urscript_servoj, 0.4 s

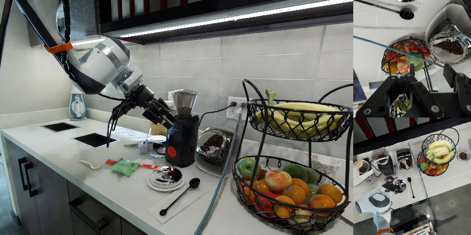R joints 47 -11 -50 -142 -79 130 132, 522 -156 246, 33 -67 -66, 94 28 18, 52. Camera 13 -479 402, 84 49 -22, 51 -86 3
servoj([0.8182, -0.1945, -0.8726, -2.4700, -1.3739, 2.2769, 2.2965])
rq_move(105)

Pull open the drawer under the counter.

servoj([0.8642, -0.1117, -0.6127, -2.5557, -1.2550, 2.3125, 1.7875])
rq_move(103)
